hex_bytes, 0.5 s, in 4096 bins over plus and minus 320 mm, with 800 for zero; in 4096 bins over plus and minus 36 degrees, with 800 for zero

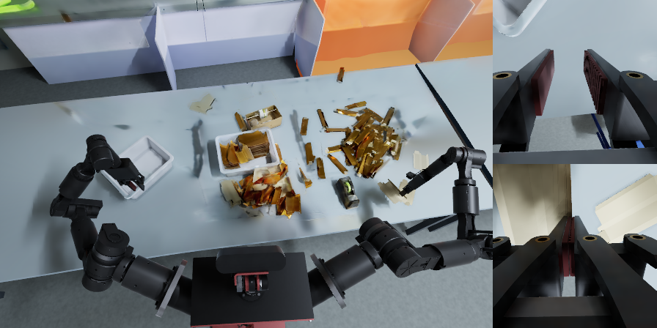R 757 1203 496, 0 100 -1, 85 1 53, 0. L -474 1082 473, 2 100 0, 100 -2 6, 29. Camera 1313, 0 88 48, 100 0 0

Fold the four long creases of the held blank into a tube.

8038056347FE7FF7FCFFF800800800800800800A70
